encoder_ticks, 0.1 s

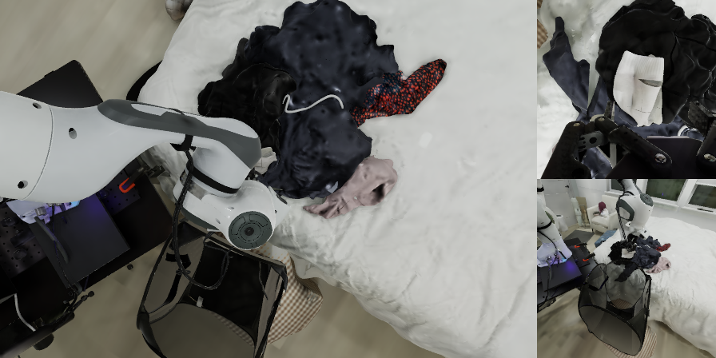R joints -13 21 -25 -124 37 130 -41, 458 -272 293, 12 33 -94, 40 85 34, 87. Camera 476 -345 1136, 2 3 -100, 84 -54 0
1901,2282,1762,641,2469,3522,1586,87

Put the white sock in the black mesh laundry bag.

1885,2345,1795,655,2535,3577,1533,87
